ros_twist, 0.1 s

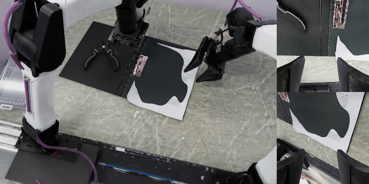R 314 -96 104, 8 55 -83, -14 -82 -56, 54. L 339 139 117, 12 -1 -99, -14 -99 -1, 53. Camera -111 -5 712, 46 10 -88, 22 -97 0

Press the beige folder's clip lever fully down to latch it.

right_twist: {linear: {x: 0.051, y: 0.106, z: -0.040}, angular: {x: -0.62, y: 0.08, z: 0.02}}
right_gripper: {position: 0.054}
left_twist: {linear: {x: -0.118, y: 0.039, z: -0.095}, angular: {x: 0.03, y: 0.04, z: 0.01}}
left_gripper: {position: 0.042}
